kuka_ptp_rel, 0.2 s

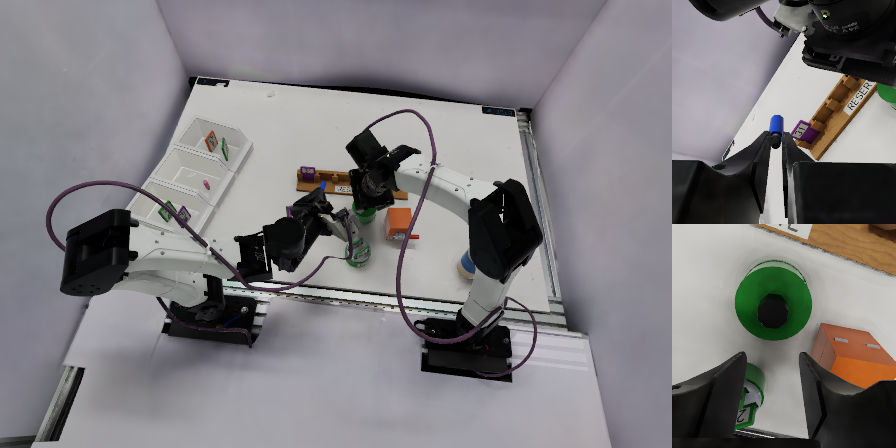R joints 44 104 78 -43 9 23, 291 -47 86, 35 12 -93, 33 -95 1, 42. L joints -71 65 24 35 -47 48, 234 70 212, 91 -40 -8, -30 -54 -79, 11. Camera -198 5 891, 47 3 -88, 11 -99 2

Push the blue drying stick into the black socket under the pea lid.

R: PTP_REL {A1 0.12, A2 0.01, A3 -0.12, A4 0.13, A5 0.26, A6 -0.15}
R: GRIP(42.4)
L: PTP_REL {A1 -0.01, A2 -0.05, A3 0.02, A4 -0.04, A5 -0.02, A6 -0.01}
L: GRIP(0.0)
